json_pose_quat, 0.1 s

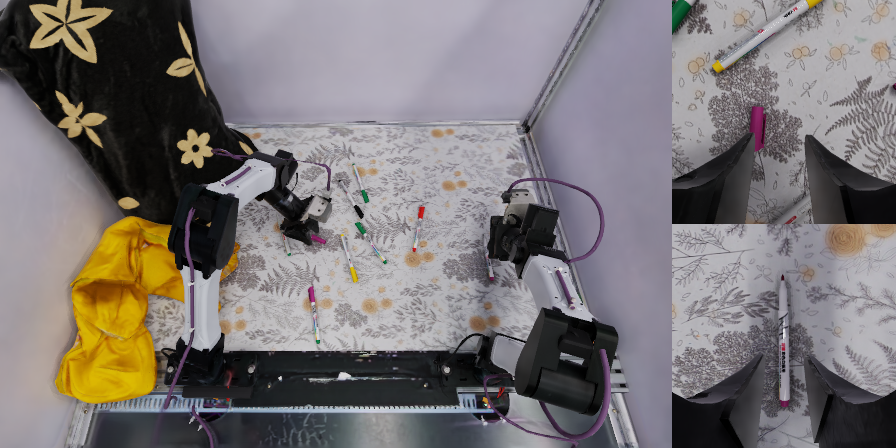R 284 -368 82, 68 -1 -73, 0 -100 2, 29. L 324 86 61, -30 -66 -69, -93 37 5, 35. Camera -170 11 972, 50 2 -87, 0 -100 -2
{"right": {"position": [0.284, -0.368, 0.082], "rotation": [0.008, 0.931, 0.002, 0.366], "gripper": 0.029}, "left": {"position": [0.324, 0.086, 0.061], "rotation": [0.338, 0.524, -0.756, 0.201], "gripper": 0.035}}

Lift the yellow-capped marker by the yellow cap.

{"right": {"position": [0.281, -0.368, 0.084], "rotation": [0.003, 0.934, 0.001, 0.356], "gripper": 0.028}, "left": {"position": [0.314, 0.060, 0.081], "rotation": [0.286, 0.661, -0.641, 0.266], "gripper": 0.036}}
